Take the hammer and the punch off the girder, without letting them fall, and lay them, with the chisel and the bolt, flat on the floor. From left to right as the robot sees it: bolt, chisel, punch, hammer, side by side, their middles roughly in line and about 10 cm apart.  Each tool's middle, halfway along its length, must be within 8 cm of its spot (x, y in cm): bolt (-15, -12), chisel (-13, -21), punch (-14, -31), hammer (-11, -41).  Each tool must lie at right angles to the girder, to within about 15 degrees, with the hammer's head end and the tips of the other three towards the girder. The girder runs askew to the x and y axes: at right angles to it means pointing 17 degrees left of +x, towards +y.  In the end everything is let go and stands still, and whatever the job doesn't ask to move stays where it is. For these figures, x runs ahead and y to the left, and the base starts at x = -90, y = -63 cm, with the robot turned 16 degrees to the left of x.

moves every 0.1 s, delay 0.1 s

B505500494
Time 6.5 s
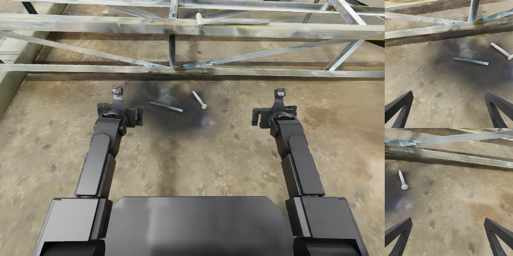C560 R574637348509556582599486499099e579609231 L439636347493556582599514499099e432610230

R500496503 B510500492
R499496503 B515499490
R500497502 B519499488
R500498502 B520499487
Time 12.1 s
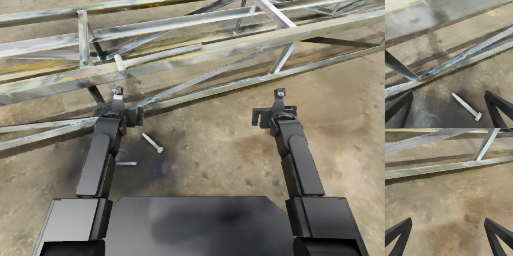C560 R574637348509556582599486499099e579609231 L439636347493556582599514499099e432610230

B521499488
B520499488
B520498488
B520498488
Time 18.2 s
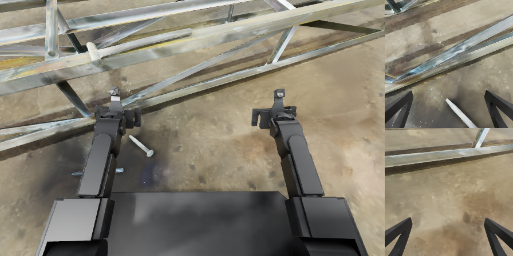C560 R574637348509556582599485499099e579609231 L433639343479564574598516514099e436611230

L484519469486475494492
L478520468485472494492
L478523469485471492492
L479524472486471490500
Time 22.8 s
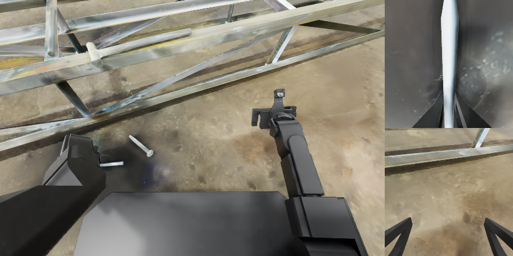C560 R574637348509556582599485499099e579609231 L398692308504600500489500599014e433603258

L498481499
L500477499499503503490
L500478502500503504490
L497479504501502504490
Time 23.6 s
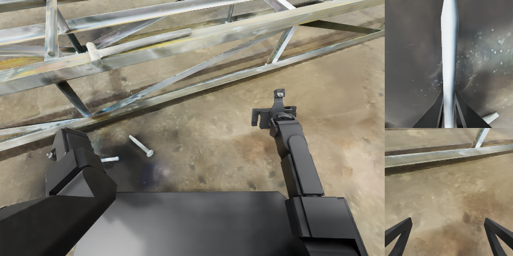C560 R574637348509556582599485499099e579609231 L397681308504600501488500599014e438605255

L504502498
L504502498
L504502499
hold
hold
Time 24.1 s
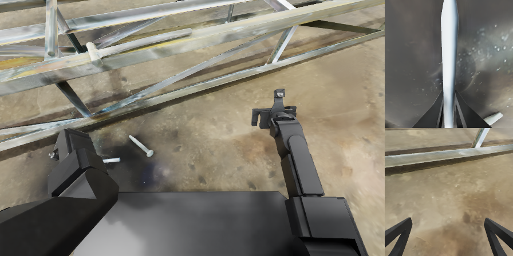C560 R574637348509556582599485499099e579609231 L398681307503600500490500599014e438606254

hold
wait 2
L498501498500506500490
L497501496500512500490
L492502491500519501490
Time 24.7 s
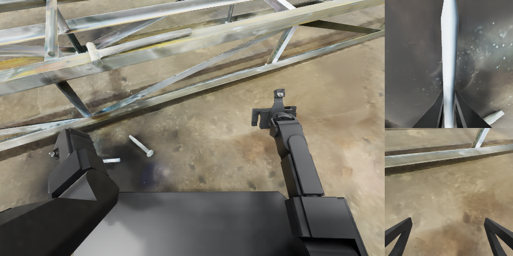C560 R574637348509556582599485499099e579609231 L399681307504600500499500600014e438606251

L488501488500523501490
L483499485500526502490
L475496485500527504490
L474495486500527504490
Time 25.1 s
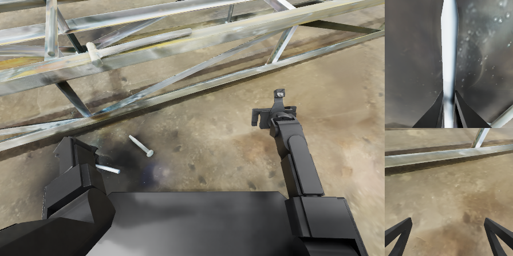C560 R574637348509556582599485499099e579609231 L400683303506600499532499595014e435608244

L477496488500528503490
L478496488501528503490
L478496487501527502490
L480497487500526501490
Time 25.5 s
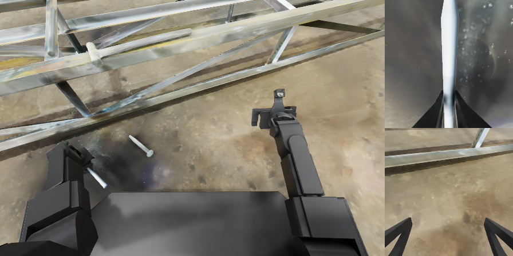C560 R574637348509556582599485499099e579609231 L396682299503600497568500573014e427608234

L480497488500526502490
L482507491501522501490
L483517492501517501490
L488522491498507500490
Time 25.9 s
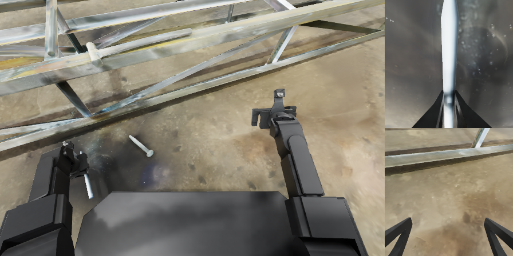C560 R574637348509556582599485499099e579609231 L392685295501600499591500540014e418605229

L491521492497501500490
L493515501
L491509507
L489502507501499500534
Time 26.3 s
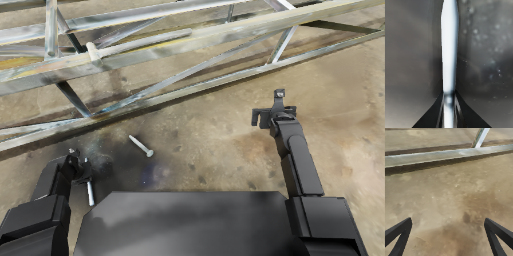C560 R574637348509556582599485499099e579609231 L392693292502600497592500539015e416604230

L489499504500499500534
L491499502500499501529
L491499502500499501509
L491498502
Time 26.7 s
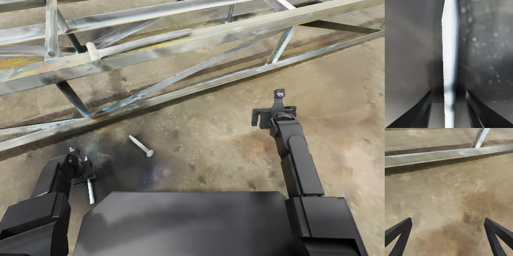C560 R574637348509556582599485499099e579609231 L392693293502600497592500539047e415604232

L492498502
L493499502
L496500502
L498501500
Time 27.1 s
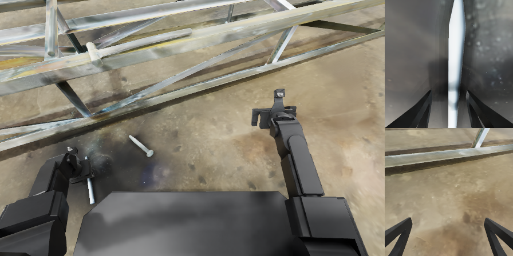C560 R574637348509556582599485499099e579609231 L390692294501600497592500539047e415603232

hold
hold
hold
hold
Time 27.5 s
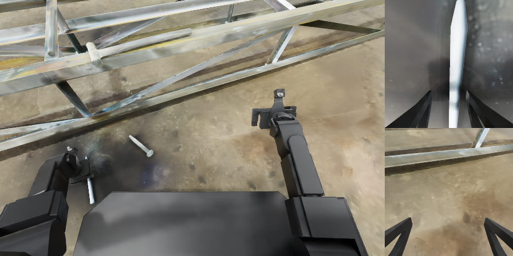C560 R574637348509556582599485499099e579609231 L390692293501600497592500539047e414603232

hold
L500489500
L500478500
L506463508503498500500
L514458508502496499500
L533468522504492498500
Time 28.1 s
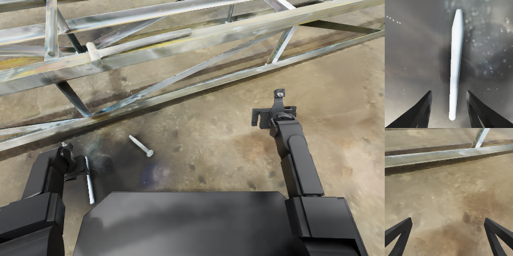C560 R574637348509556582599485499099e579609231 L389681294500600493591503541047e416604230

L554482535505489496500
L567495538503488494506
L565496544504487495506
L560496544504487496506
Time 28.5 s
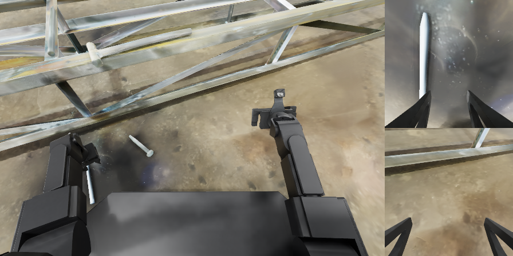C560 R574637348509556582599485499099e579609231 L407675306504600496581499559052e429608235

L561500540503487495500
L564504537502488494500
L565507534501489494500
L557511529501491495504e529495530
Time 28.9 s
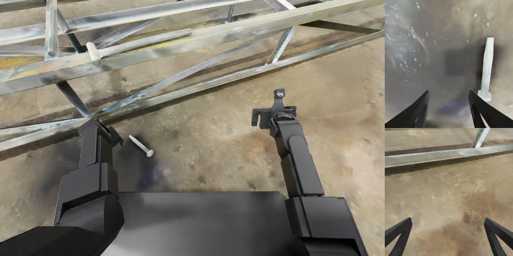C560 R574637348509556582599485499099e579609231 L424673321506600502570494571054e440608247

L550515524500493495504e522493528
L538516514499496496505
L536515510499498495500
L528510504499499495500
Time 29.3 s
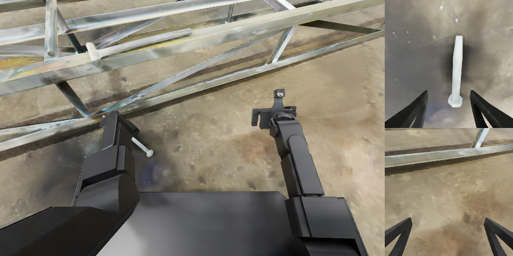C560 R574637348509556582599485499099e579609231 L436677331507600505563492578059e447606257

L517506499498499496500
L511504498499499497500
L511502500
L511502500
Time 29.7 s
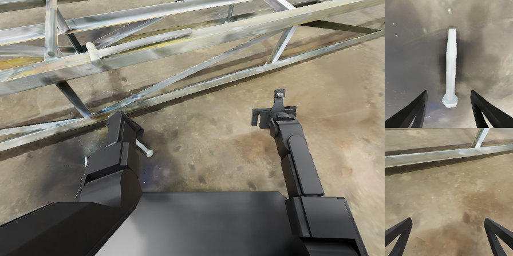C560 R574637348509556582599485499099e579609231 L439679331509600503562492578059e449605259

L510501501
L510501501
L507501501
L503501500
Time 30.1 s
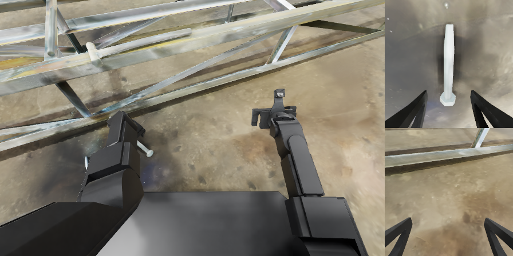C560 R574637348509556582599485499099e579609231 L441679331510599503562491578059e449605259

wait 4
L501502499
L501502500
L500502499
hold
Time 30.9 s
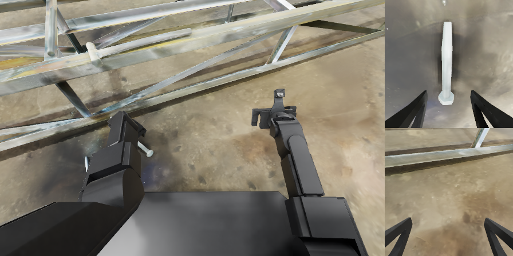C560 R574637348509556582599485499099e579609231 L442679331511599503562491578059e450605260

hold
L500502499
L502513499
L504525498500501500500
L505529495498502499496
L501526495
L497518497498501500492
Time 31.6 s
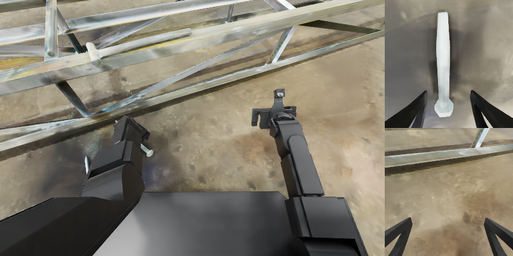C560 R574637348509556582599485499099e579609231 L446688331512599505562489577056e450604262

L491513498499500501495
L487509500500499501492
L488506499499500501495
L488503501499500501460
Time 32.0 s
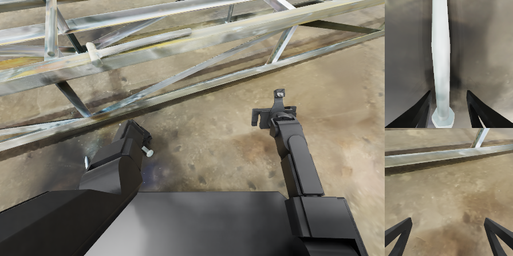C560 R574637348509556582599485499099e579609231 L447692330513599503563490577045e449602265

L488500502500500502460
L487499502500499502470
L489499503501499501484
L490500502501500501484
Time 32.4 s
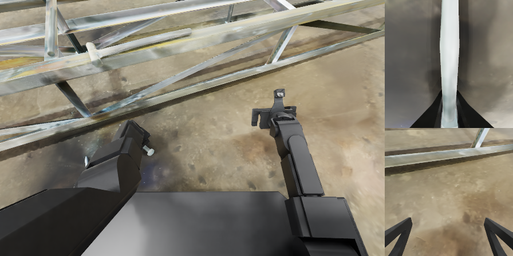C560 R574637348509556582599485499099e579609231 L447692329512599503563490577017e448602266

L489500502500499501484
L492494502
L496487503
L498479505503501502490
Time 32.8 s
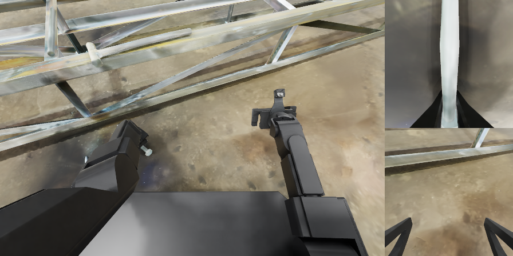C560 R574637348509556582599485499099e579609231 L443690330514599502561490579017e447602264

L499475503503502503490
L508479499502502502490
L512482501502502501490e505507488
L509489503502503501490e500504494
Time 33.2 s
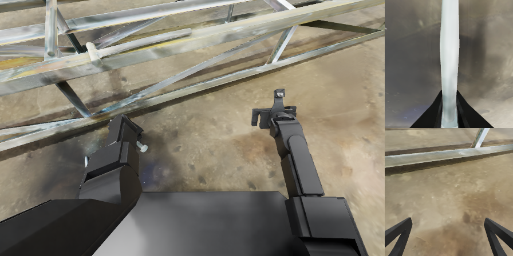C560 R574637348509556582599485499099e579609231 L442681330512599503560491580017e449605260

L505496502502503501490
L502501499
L502502498
L503502497
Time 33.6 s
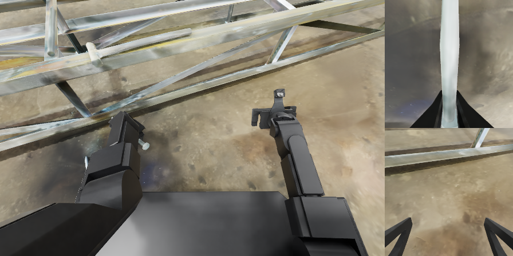C560 R574637348509556582599485499099e579609231 L443679331513599504561489578017e449605259

L503502497
L503502498
L501502499
hold
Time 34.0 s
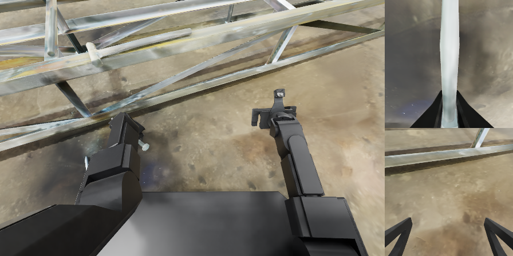C560 R574637348509556582599485499099e579609231 L443680330512599504561490578017e449605258

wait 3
L501502499
L490501493499503501490
L479501487499505501490
L461502477499506502490
L442502470499506503490
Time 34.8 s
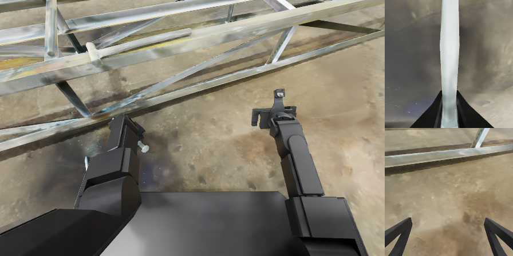C560 R574637348509556582599485499099e579609231 L440680326513599502568490573017e445607253

L432500467499506504490
L434498468499507503490
L437498469500508502490
L437498468500508503490
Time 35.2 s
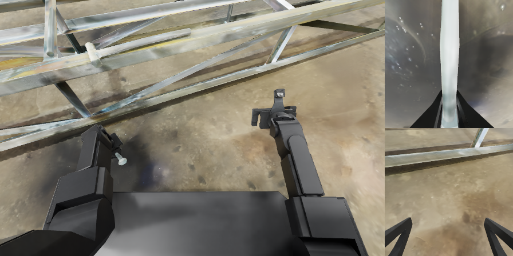C560 R574637348509556582599485499099e579609231 L420680314510599498576493565017e433608243

L436498465499507503490
L436499464499507502490
L435498465499507502490
L432498463499506502490
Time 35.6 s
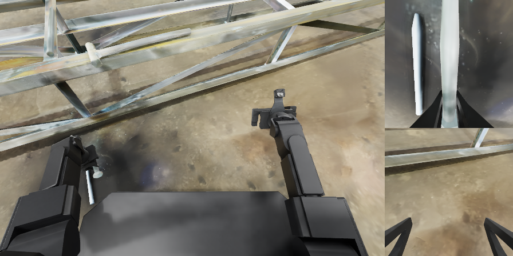C560 R574637348509556582599485499099e579609231 L399680301507600496585496552017e418605232

L433500462498505502490e456479481
L434503458497505503490
L445512463497505503490
L460522471497503501490
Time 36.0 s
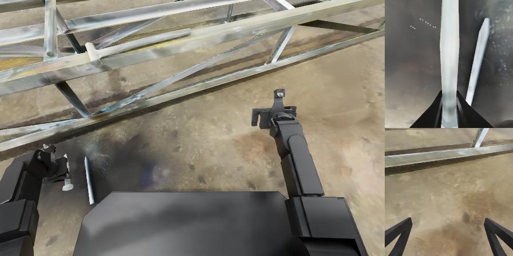C560 R574637348509556582599485499099e579609231 L373680288501600497592500540017e403597227

L480526480496500499490
L489521491497498499490
L492513503
L491509504
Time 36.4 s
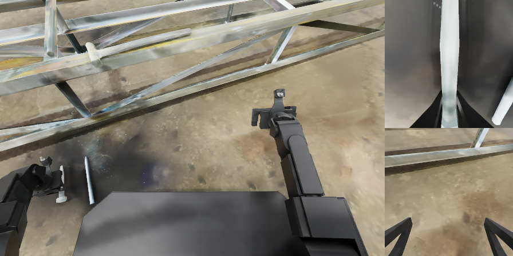C560 R574637348509556582599485499099e579609231 L370690282503600494593500538017e399594230

L490504501499498500534
L490500499499498500534
L490497500500498501529
L493498500500498501509
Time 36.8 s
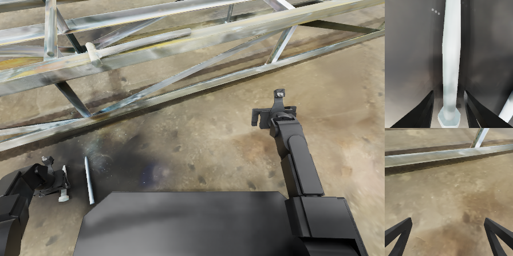C560 R574637348509556582599485499099e579609231 L369692282503600494592500538045e399593234

L494499500
L495499499
L495499500
L496499501
L498500501
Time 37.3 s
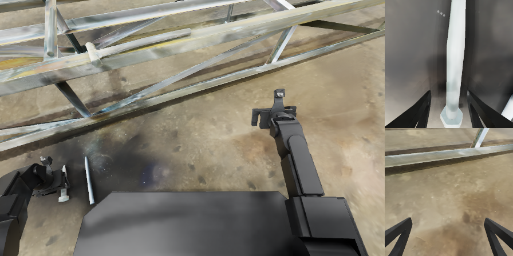C560 R574637348509556582599485499099e579609231 L368691282502600494592501539049e398593233

hold
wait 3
R496494498499497500500 L499489500
R493486497498495500500 L499476500
R490473496499492500500 L501459506504502501500
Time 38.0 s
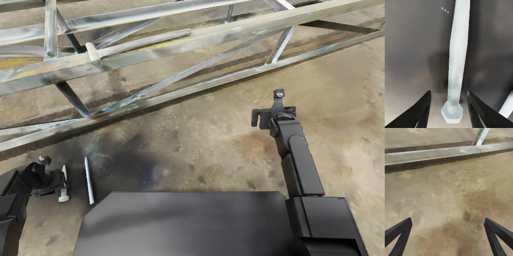C560 R574636347507559581599486502099e581609231 L368687283503600492592500540049e398593230

R486467495499489500500 L504451503504502502500
R483461494498487499495 L514445513509503504500
R482457493497486499495 L525442521512505504500
R480450496499485499494 L537445525514506504500
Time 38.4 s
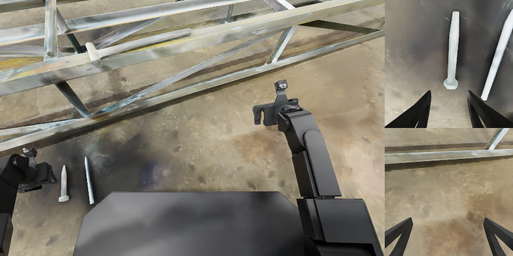C560 R568625343493565575597488520094e586607232 L369665285498600497592503539049e400594217

R480447497500485498500 L546451524515506503500
R480449496499484498495 L548453521514506502500e511506479
R479451495498484498500 L543452519513505503500e504502484
R479453496498484497495 L544452518512507504500
